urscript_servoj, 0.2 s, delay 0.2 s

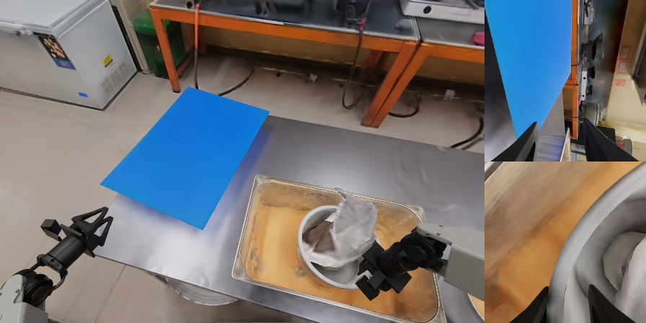R joints -26 -76 72 122 17 -9 58, 273 -270 123, -15 20 -97, 83 56 -1, 32. L joints -37 27 25 -109 120 35 -5, 415 435 214, 89 -38 -26, 24 -11 96, 38. Torso joints -107. Base. Head 0 55. Camera 161 59 832, 57 0 -82, 0 -100 -1
servoj([-0.4558, -1.3304, 1.2489, 2.1291, 0.2941, -0.1640, 1.0132]) # right
rq_move(164) # right
servoj([-0.6408, 0.4724, 0.4367, -1.9017, 2.0968, 0.6142, -0.0935]) # left
rq_move(147) # left
set_torso([-0.107])
set_base([0.000, 0.000, 0.0000])
set_head([0.0008, 0.9674])

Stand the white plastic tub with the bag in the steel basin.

servoj([-0.5052, -1.4408, 1.1916, 2.2293, 0.2032, -0.1485, 1.0682]) # right
rq_move(163) # right
rq_move(142) # left
set_base([0.000, 0.000, 0.0004])
set_head([0.0000, 0.9695])
